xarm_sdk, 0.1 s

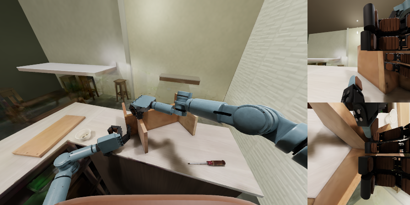R 538 103 175, 0 2 -100, -85 -53 -1, 0, tips -73 -89 89, -67 -95 101, -41 -92 86, -14 -82 62, 5 -92 53. L 508 231 77, 94 33 -1, 31 -86 40, 84, tips -77 66 113, -92 161 114, -69 176 111, -12 82 59, 8 91 53. Base. Camera 50 1 561, 86 0 -50, 0 -100 0
right.set_servo_cartesian([537.6, 102.6, 175.2, -179.4, 0.9, -57.9])
right.set_gripper_position(0)
right.move_thumb(-72.5, -89.3, 88.8)
right.move_index(-67.5, -95.3, 100.6)
right.move_middle(-40.8, -91.8, 86.4)
right.move_ring(-14.1, -81.7, 62.1)
right.move_little(5.5, -92.0, 53.4)
left.set_servo_cartesian([508.0, 231.3, 76.9, 91.0, -66.4, 108.5])
left.set_gripper_position(486)
left.move_thumb(-76.5, 66.3, 113.3)
left.move_index(-92.0, 160.7, 114.5)
left.move_middle(-69.4, 175.6, 111.3)
left.move_ring(-12.1, 81.9, 59.3)
left.move_little(8.3, 91.5, 52.6)
base.move(0.0, 0.0, 0.0)

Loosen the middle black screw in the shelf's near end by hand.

right.set_servo_cartesian([538.8, 100.6, 173.3, -179.8, 0.0, -57.9])
right.move_thumb(-72.2, -88.8, 89.5)
right.move_index(-67.8, -96.2, 101.3)
right.move_middle(-40.8, -91.6, 86.2)
right.move_ring(-14.1, -81.4, 61.6)
right.move_little(5.5, -91.8, 52.7)
left.set_servo_cartesian([506.8, 231.1, 75.4, 90.9, -64.9, 108.7])
left.set_gripper_position(481)
left.move_thumb(-76.4, 66.9, 113.0)
left.move_index(-92.1, 161.0, 114.4)
left.move_middle(-69.5, 175.8, 111.2)
left.move_ring(-12.1, 82.1, 60.0)
left.move_little(8.3, 91.5, 52.8)
base.move(0.0, 0.0, -0.1)
